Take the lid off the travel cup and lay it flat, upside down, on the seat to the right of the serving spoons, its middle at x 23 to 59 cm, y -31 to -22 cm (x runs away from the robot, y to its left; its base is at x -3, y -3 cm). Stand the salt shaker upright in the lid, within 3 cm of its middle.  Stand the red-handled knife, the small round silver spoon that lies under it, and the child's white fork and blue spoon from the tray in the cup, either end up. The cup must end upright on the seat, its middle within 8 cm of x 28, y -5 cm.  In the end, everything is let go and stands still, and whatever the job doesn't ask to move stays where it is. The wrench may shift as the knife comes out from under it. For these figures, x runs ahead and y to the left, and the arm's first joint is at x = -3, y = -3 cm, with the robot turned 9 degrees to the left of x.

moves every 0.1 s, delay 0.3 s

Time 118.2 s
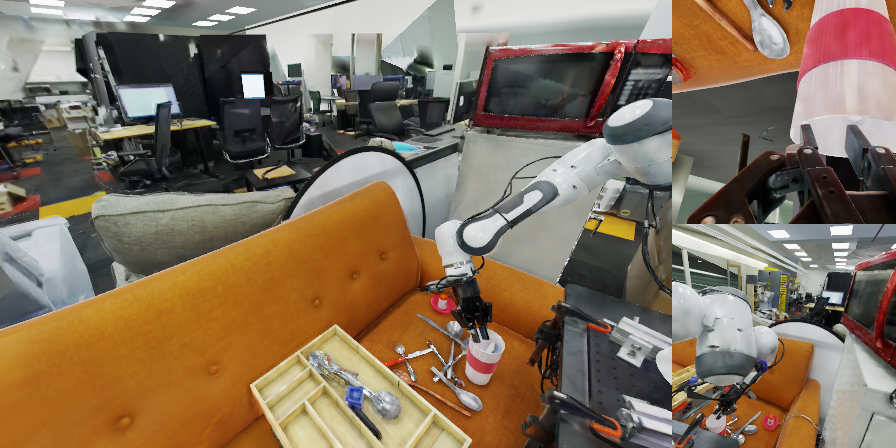C529 R601669380514572432596507526028e671536396

R470491507516523488500
R473492508516522488500
R474493509517522488500
R475494510517522488500
R475494510517522488500
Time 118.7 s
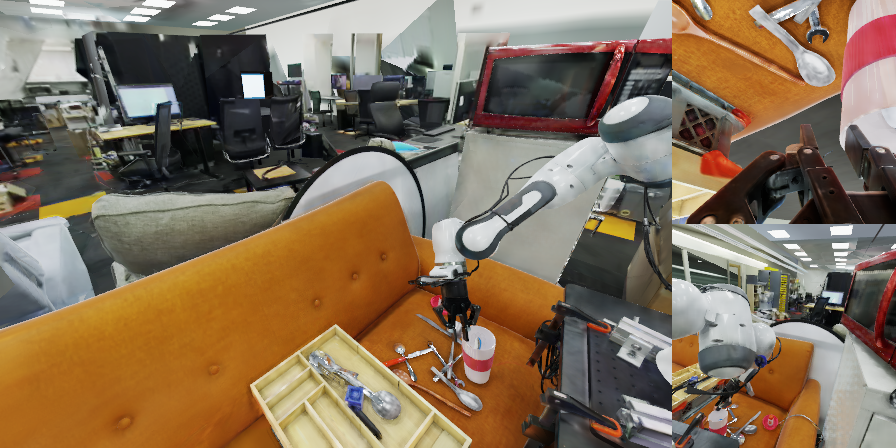C529 R586670381502580440600495497028e666534396

R476494510517522488500
R476495510517523488500
R477496511517523488500
R477498512517523488500e450468492
R478500513518523488500e447470489
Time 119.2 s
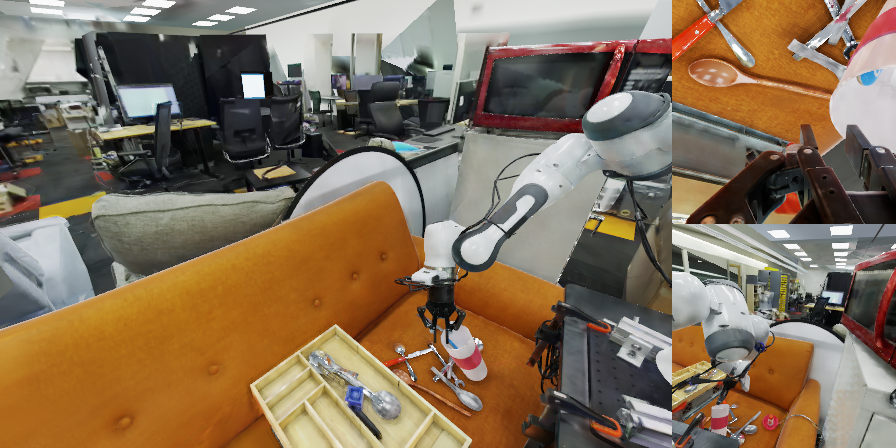C529 R573674383498589454594486469028e655531396

R478502516518523488500
R478504517518523489500
R477506517518524490500
R477508517518524491500
R477510516518524491500
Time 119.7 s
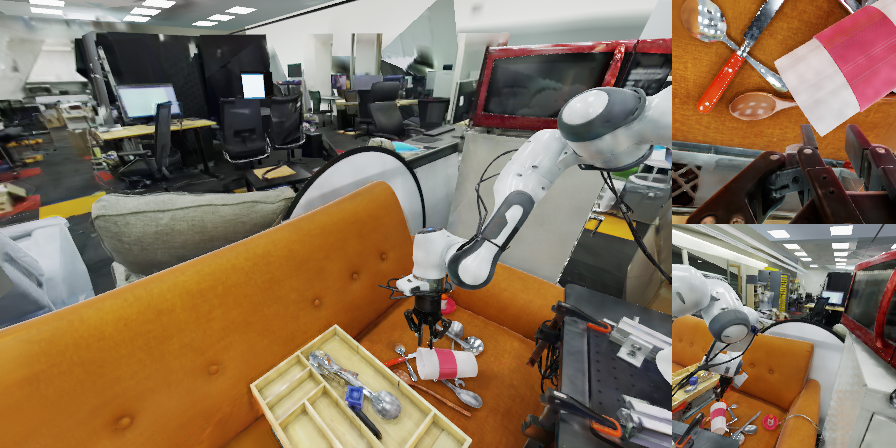C529 R563679383500595470580481443028e637528394

R476512516517524491500
R476513516517525492500
R476514515516524493500
R478515513515522494500e460509473
R481514511512519496500e468511477
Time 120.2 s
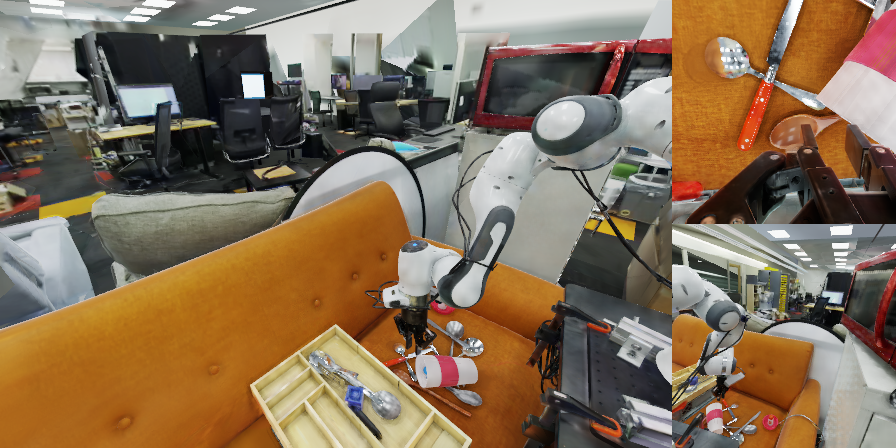C529 R556686386508599487559485421028e619529386

R487509509508514497500
R489506509506513498500
R492504509505513498500
R493503509505513498500
R494502507505513497500
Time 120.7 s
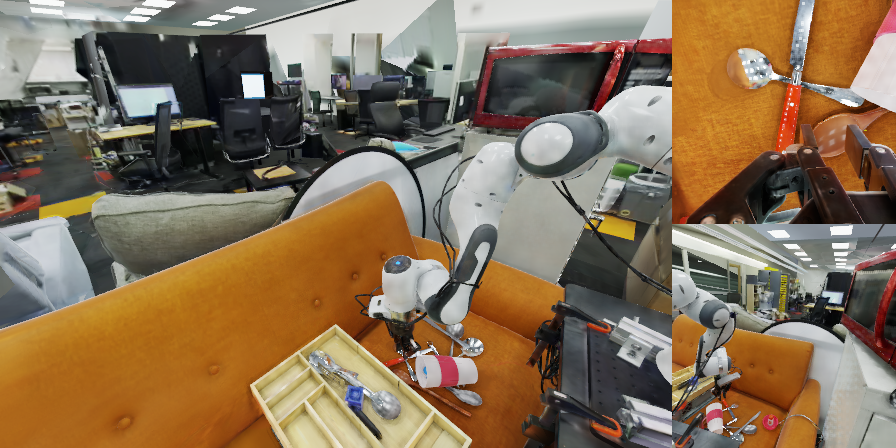C529 R549693388512599500544494410028e606533378

R494502505505512497500
R493502504505512496500
R494501504505511497500
R495498504503510497500
R498496505502508498500
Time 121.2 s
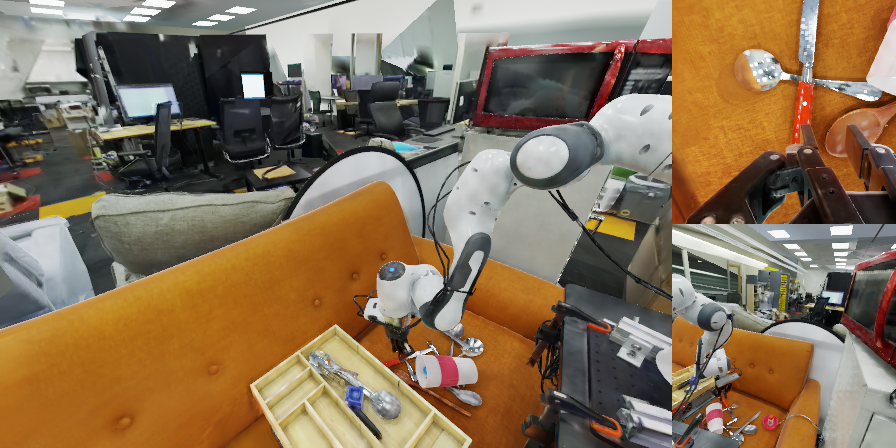C529 R547696389514599503537498407028e603536375

R500495505501507499500
R501494505501506499500
R501494504501506499500
R501494503501505499500
R501494501500503499500
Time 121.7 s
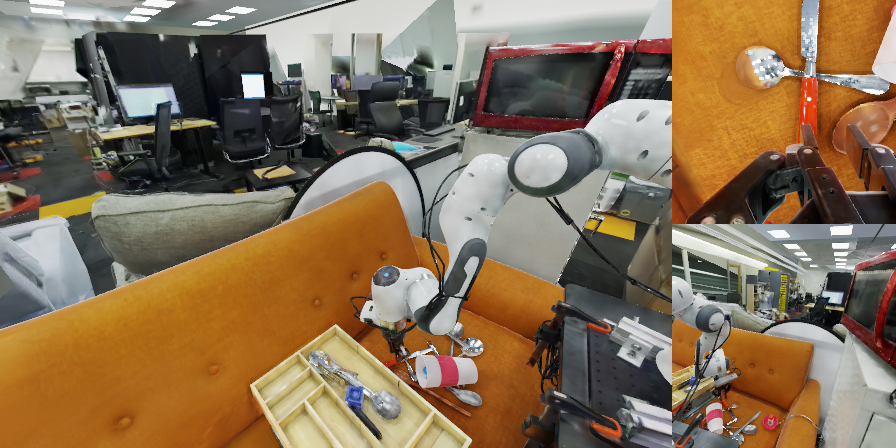C529 R546697389516599505533499406028e601538373

R501494500
R500495499
R500495499
R500496498
R501497497
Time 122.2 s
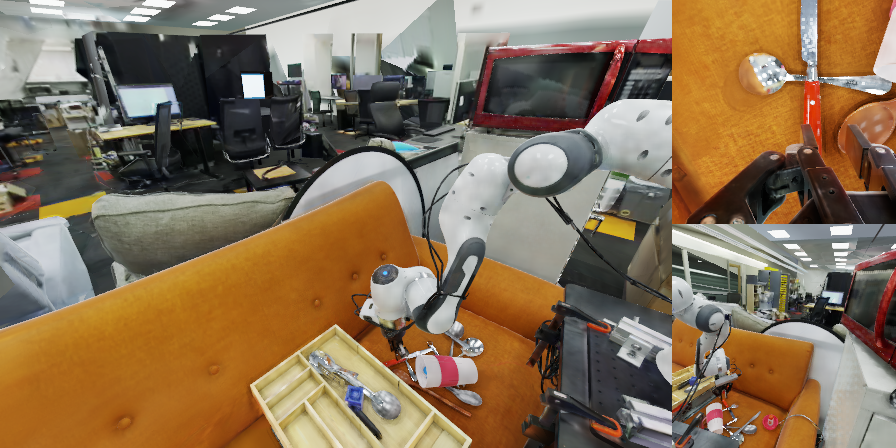C529 R546696390517598505529500404028e601538373

R501498497
R502499497
R502499497
R502499498
hold
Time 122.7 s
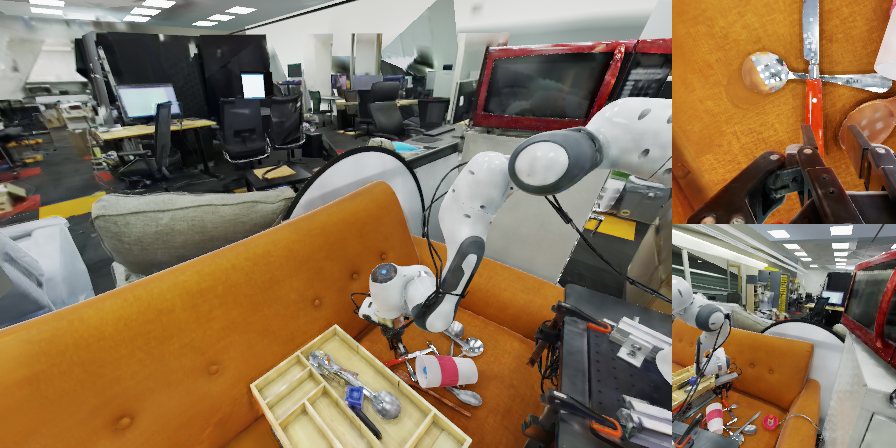C529 R546695390517598505529500404028e601537373

hold
hold
hold
hold
hold
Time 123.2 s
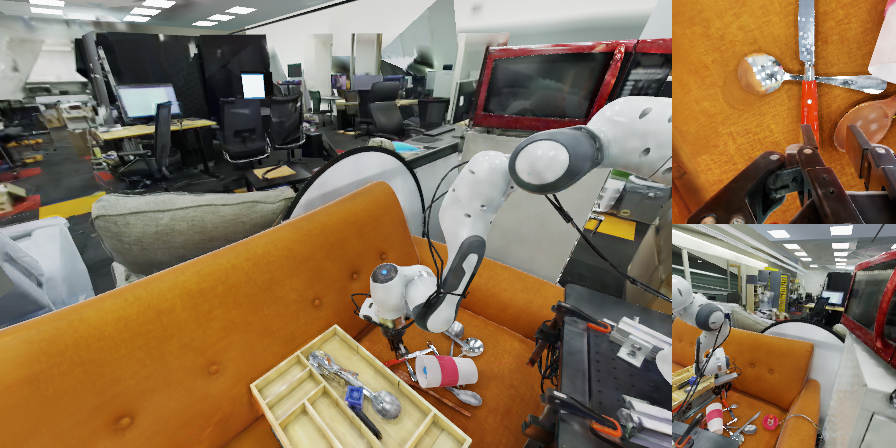C529 R546695390517598505529499404028e601535373

R500477501
R500454501
R512442494501504498540
R526438488501507495540
R540452480502509492540
R548466474501510491540
R548479473501511491537
R539487480501509493528
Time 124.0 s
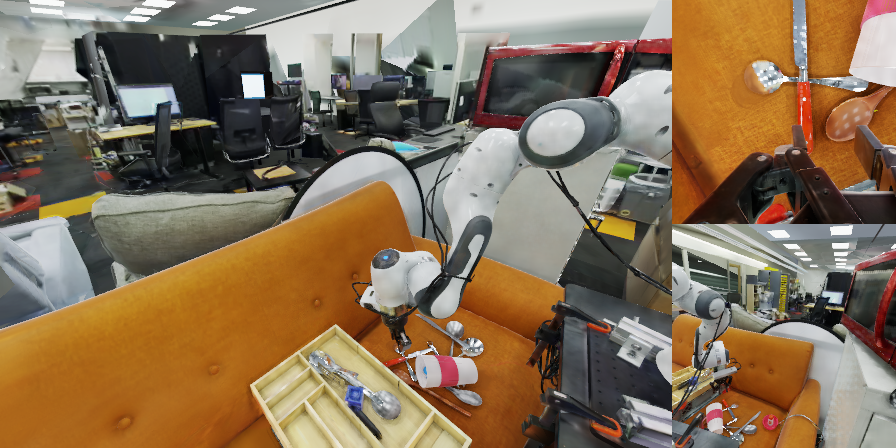C529 R549680388520598505525500403050e602523374

R533494486502508494519
R527498490502507495510
R522500492503507495500
R518501494503506496500
R513500496503505496500
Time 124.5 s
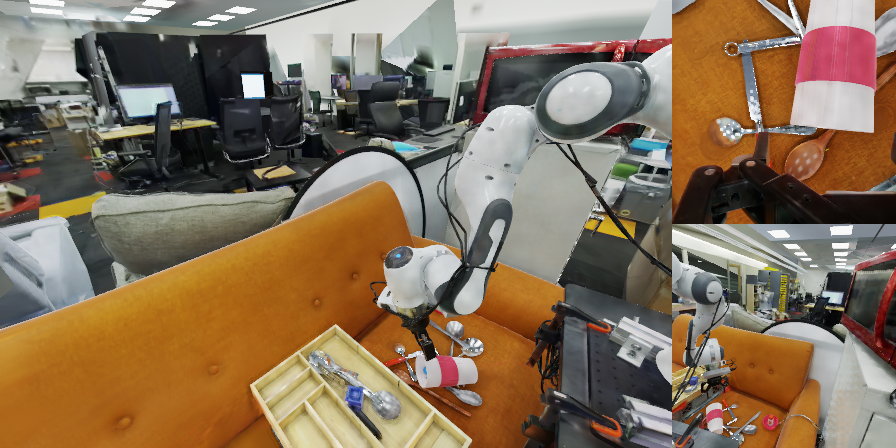C529 R564675379529596502514497401088e604513373

R510500498503503497500
R507499500503503497500
R506499500503502498500
R505499501503502498500
R505500500503502498500
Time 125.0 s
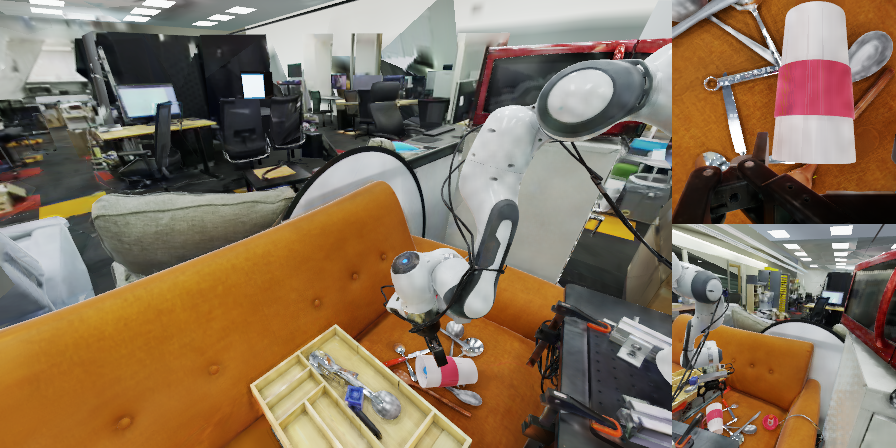C529 R571676376534594500508497400088e604512373

R503500502503501498500
R500499503503501499500
R498499504503500499500
R497499505503500499500
R496499505503500499500
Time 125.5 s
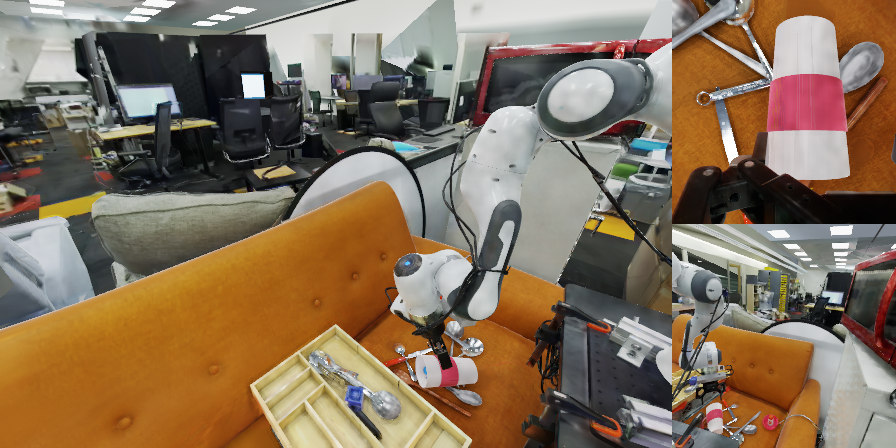C529 R573677374535593499505497400088e604512372

R496499505503500499500
R496499505
R496500504
R497501503
R498502503
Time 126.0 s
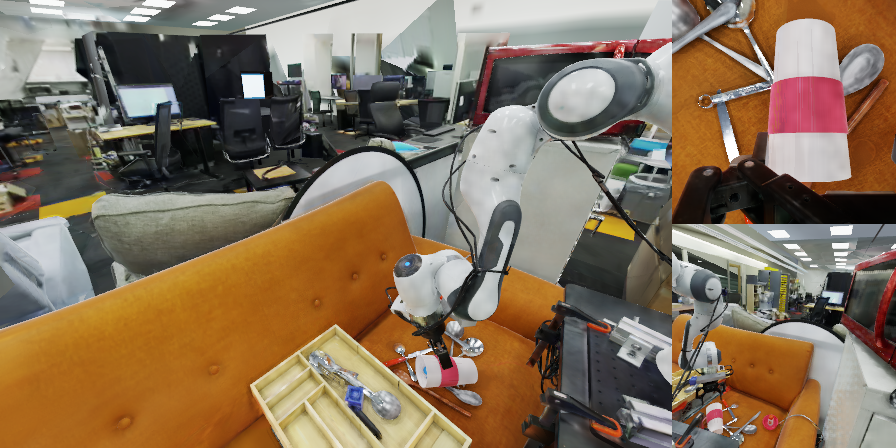C529 R573676375536593501505499400088e603512372

R499502502
R500502501
R500503500
R500503499
R500503499
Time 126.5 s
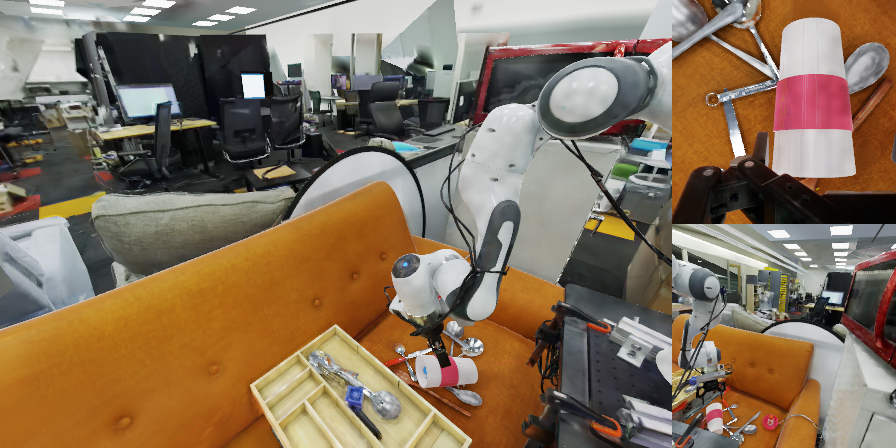C529 R573676376537593502505500400088e602511370

R500503499
R500503499
R499503499
R499502499
hold
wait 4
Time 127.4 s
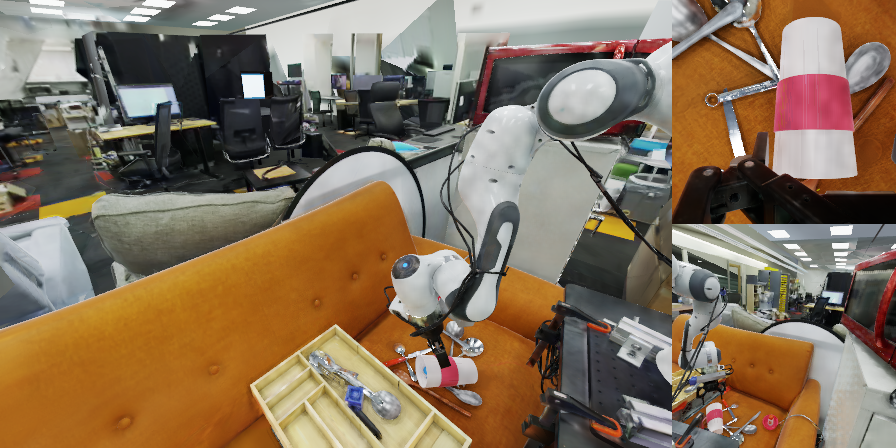C529 R573676376537593502505500400088e602513371

R506513500500500502500
R512527500499499503500
R515537501500499504500
R516544502500498504500
R514544503501498504500
R507534503501499504500
R503529504502499504500
R501524505502499503500
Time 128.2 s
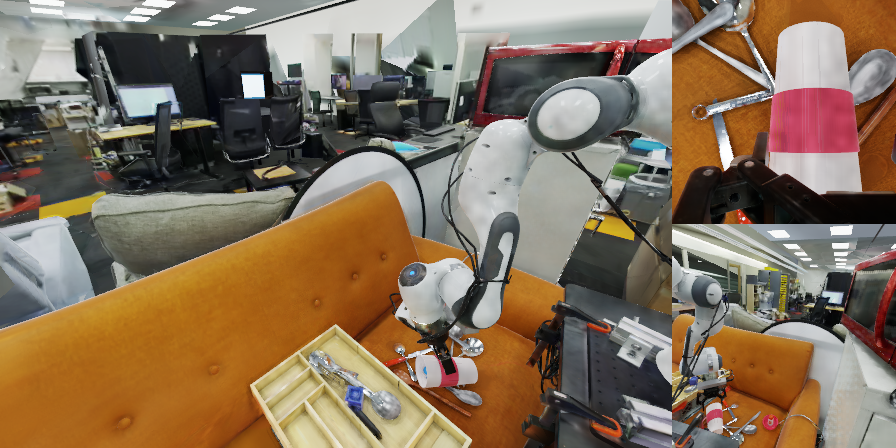C529 R579686375536593500505498400088e602519372

R500521505503498503500
R499516504503498503500
R499515504503498503500
R500513504503498503500
R500513504503498502500
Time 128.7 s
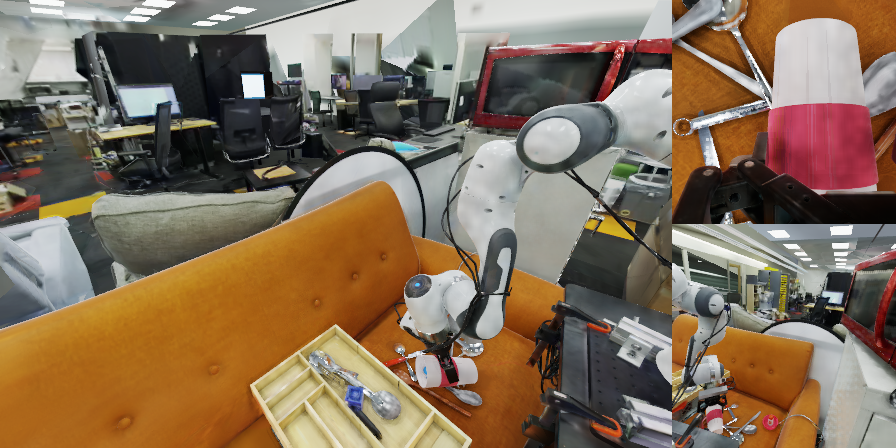C529 R581695375535594499505497400088e602527374

R500512503503498502500
R500513503503498502500
R500513503503498503500
R499510503503498503500
R498507503503498503500
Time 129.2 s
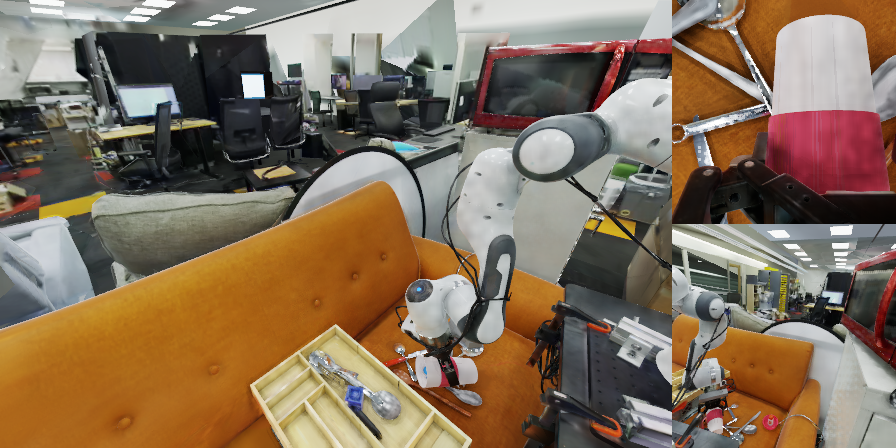C529 R582698375535594499504497400088e601530374

R498505503502498502500
R497503504502498502500
R497502503502498502500
R498502503502498502500
R498502502502498502500
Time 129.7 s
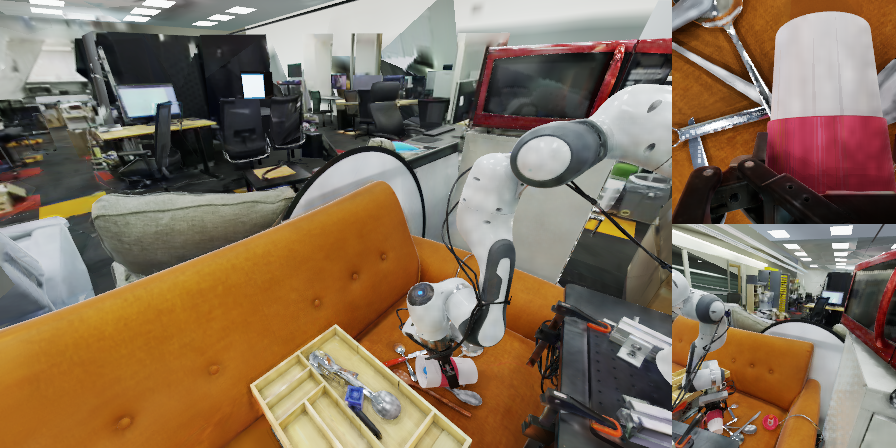C529 R583700375535594499504498400088e601532374

R499502501
hold
hold
hold
hold
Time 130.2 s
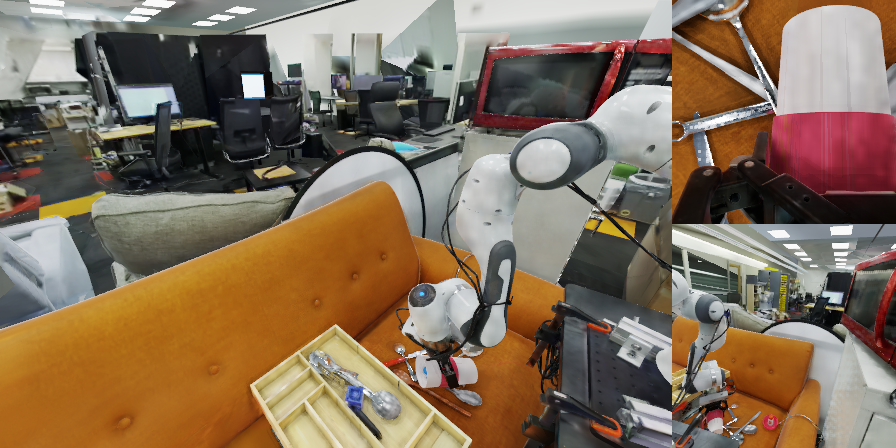C529 R582701376533594502506499400088e600532373

hold
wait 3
R500499500500500500460
R500499500500500500460
R500499500500500500460
R500499500500500500460
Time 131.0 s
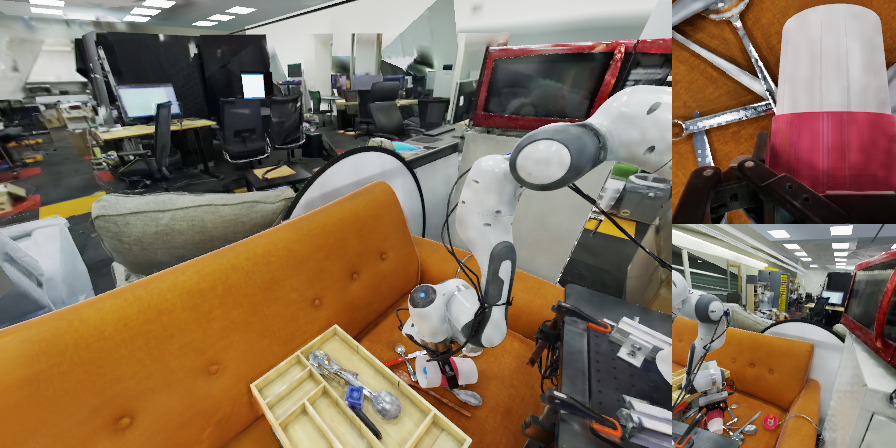C529 R582701376533594502507500400084e600532373

R500499500500500500460
R500499500500500500460
hold
hold
hold
